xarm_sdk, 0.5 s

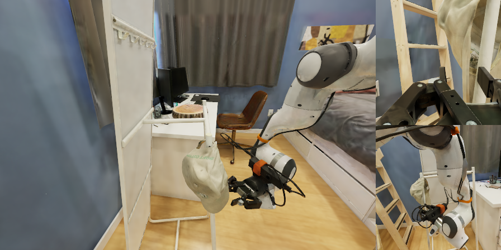R 374 149 55, -9 97 21, 99 8 7, 44. Camera 101 420 481, 84 -38 -39, -43 -90 -3
arm.set_servo_cartesian([373.6, 149.4, 55.2, 19.2, -77.2, -104.3])
arm.set_gripper_position(431)

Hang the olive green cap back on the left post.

arm.set_servo_cartesian([376.7, 112.9, 46.7, 19.7, -77.4, -105.0])
arm.set_gripper_position(423)
